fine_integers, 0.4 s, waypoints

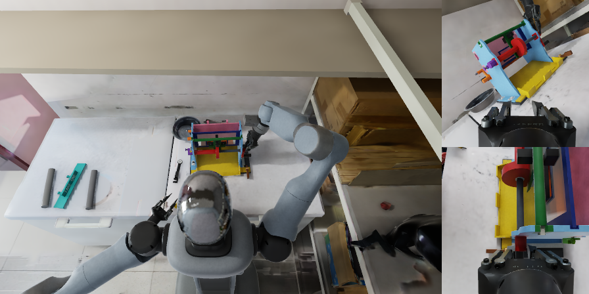R 490 -162 175, 1 26 -97, 100 5 2, 22. L 265 208 77, 85 -52 -11, -49 -69 -54, 38. Camera -174 -43 1177, 56 1 -83, 1 -100 -1
49008,-16247,17546,-20353,-21375,-2941,2197,26494,20757,7673,-19770,12408,-20812,3825

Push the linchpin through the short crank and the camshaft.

49012,-16262,17545,-20343,-21381,-2931,0,20779,22208,3341,-25421,7428,-20583,3696
